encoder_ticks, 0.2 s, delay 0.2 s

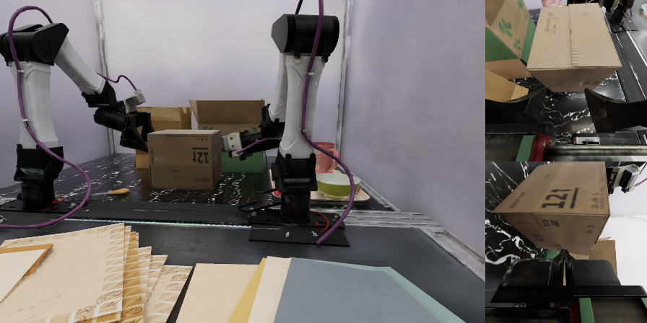R joints 13 79 19 29 -61 -112, 273 -102 114, 21 95 -24, 14 22 97, 0. L joints -2 93 57 -43 71 81, 286 145 124, 2 -95 -31, -100 -1 -5, 86. Camera -557 -257 250, 97 12 -20, 12 -99 0
2200,2948,2268,2379,1358,778,0,2023,3105,2692,1557,2860,2972,86

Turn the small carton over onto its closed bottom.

2209,2956,2270,2384,1346,800,0,2021,3099,2686,1533,2883,2962,87
